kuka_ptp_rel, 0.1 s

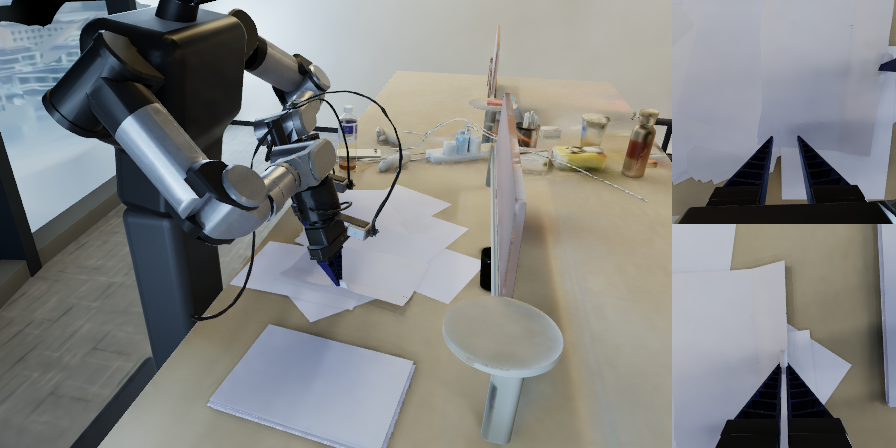R joints -57 -20 68 -99 -32 94 5, 329 -8 36, 34 -6 -94, -19 -98 -1, 8. L joints -33 55 -66 -139 23 90 7, 237 155 54, 34 -2 -94, -7 -100 0, 38. Camera 581 -944 694, -23 85 -47, 96 26 0

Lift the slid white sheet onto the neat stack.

R: PTP_REL {A1 -0.09, A2 0.00, A3 -0.14, A4 -0.23, A5 -0.02, A6 0.17, A7 0.04}
R: GRIP(0.0)
L: GRIP(38.5)
